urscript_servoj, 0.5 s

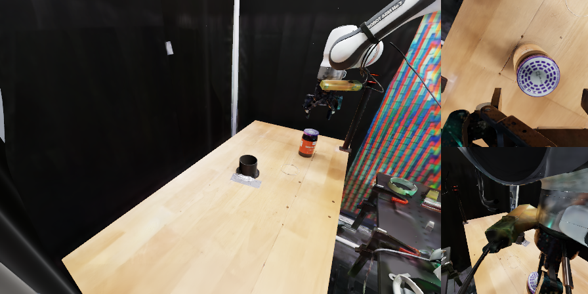R joints -17 5 -4 -128 3 135 32, 500 -193 199, 0 1 -100, 82 57 1, 88. Camera 365 680 498, 54 -67 -50, -78 -62 0
servoj([-0.3004, 0.0903, -0.0719, -2.2387, 0.0443, 2.3520, 0.5498])
rq_move(0)

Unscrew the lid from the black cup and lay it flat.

servoj([-0.3014, 0.1873, -0.0593, -2.2338, 0.0560, 2.4392, 0.5492])
